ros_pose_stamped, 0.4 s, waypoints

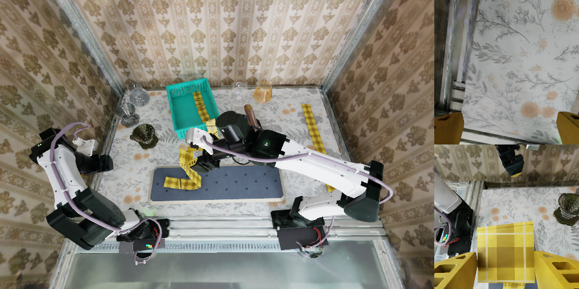R 157 78 300, 7 89 -45, 100 -8 0, 44. L 203 445 157, 19 3 -98, 18 -98 1, 70. Camera -124 1 852, 50 -1 -87, -7 -100 -3
right_pose: {position: {x: 0.1570, y: 0.0776, z: 0.3003}, orientation: {x: -0.628, y: -0.577, z: -0.384, w: 0.354}}
right_gripper: {position: 0.0440}
left_pose: {position: {x: 0.2028, y: 0.4445, z: 0.1569}, orientation: {x: -0.991, y: -0.090, z: -0.096, w: 0.005}}
left_gripper: {position: 0.0698}

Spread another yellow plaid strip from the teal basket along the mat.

right_pose: {position: {x: 0.1511, y: 0.0222, z: 0.2600}, orientation: {x: -0.648, y: -0.607, z: -0.332, w: 0.318}}
right_gripper: {position: 0.0409}
left_pose: {position: {x: 0.2032, y: 0.4442, z: 0.1571}, orientation: {x: -0.991, y: -0.089, z: -0.097, w: 0.006}}
left_gripper: {position: 0.0708}
